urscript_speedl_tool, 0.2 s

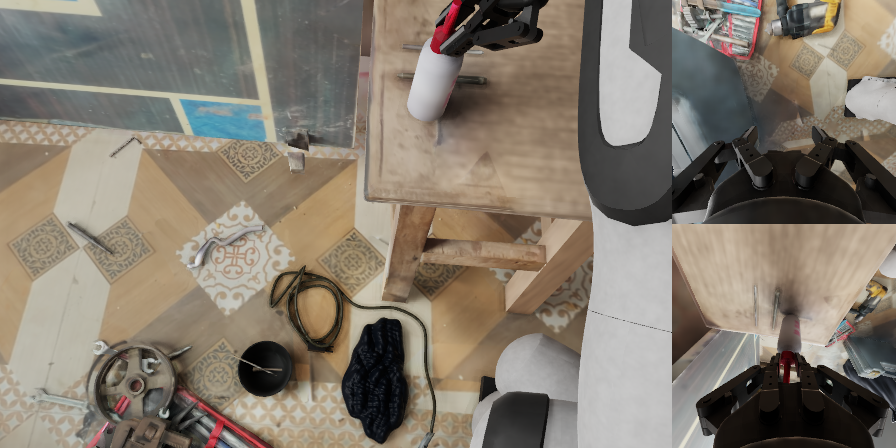R 120 409 389, -50 87 2, 10 8 -99, 23. L -129 731 -424, -4 100 -1, 96 3 -27, 85. Camera 1057, 0 92 40, 100 0 0

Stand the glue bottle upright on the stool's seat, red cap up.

speedl(in_tool([0.000, 0.000, 0.000, 0.00, 0.00, 0.00]), a=5) # right
rq_move(255) # right
speedl(in_tool([0.000, 0.000, 0.000, 0.00, 0.00, 0.00]), a=5) # left
rq_move(0) # left
